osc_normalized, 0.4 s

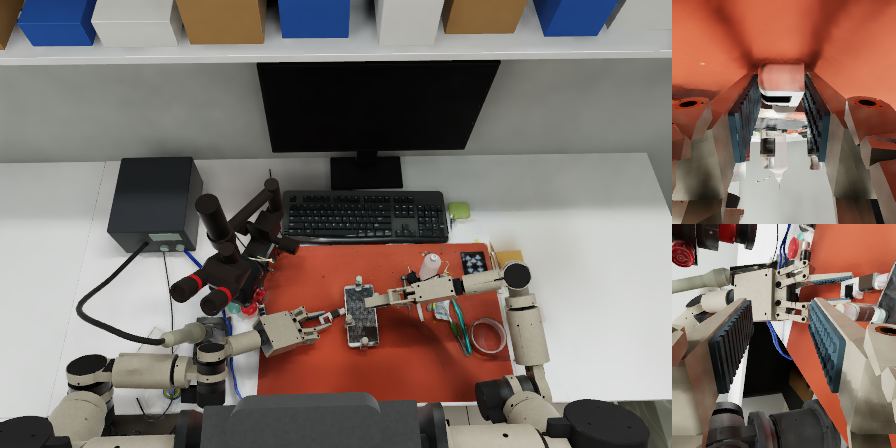R 337 -129 150, -5 93 -35, 20 -34 -92, 32. L 336 -11 19, 36 -71 -60, 89 45 0, 24. Camera 7 -23 1190, 45 -2 -89, -3 -100 1

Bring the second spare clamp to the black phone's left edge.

[0.000, 0.000, 0.000, 0.000, 0.000, 0.000, 0.14, -0.008, 0.006, 0.013, 0.000, 0.000, 0.000, 0.63]
